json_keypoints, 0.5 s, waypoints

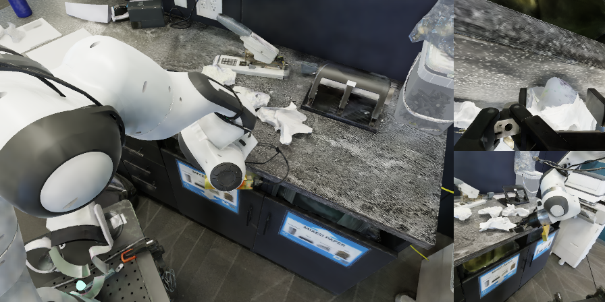R 540 300 25, 35 70 -62, -89 46 2, 65. Camera 281 -221 758, 27 53 -81, 89 -46 0
{"arm": {"points": [498.1, 215.7, 99.2, 577.9, 280.6, 24.2, 502.2, 319.4, 25.5]}}

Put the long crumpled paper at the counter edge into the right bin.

{"arm": {"points": [497.6, 220.0, 96.1, 549.2, 297.0, 19.2, 531.1, 306.4, 19.2]}}
